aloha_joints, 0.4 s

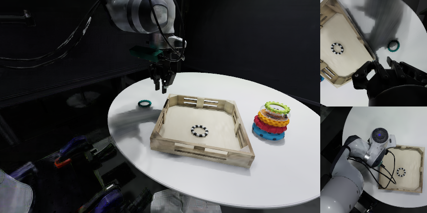R joints 10 20 1 -124 0 142 9, 556 107 93, -1 2 -100, -5 100 2, 38. Camera 169 -328 361, 57 64 -52, 75 -66 0
[0.175, 0.357, 0.009, -2.168, 0.004, 2.487, 0.154, 0.43]

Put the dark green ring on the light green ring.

[0.261, 0.352, 0.018, -2.196, -0.034, 2.514, 0.297, 0.44]
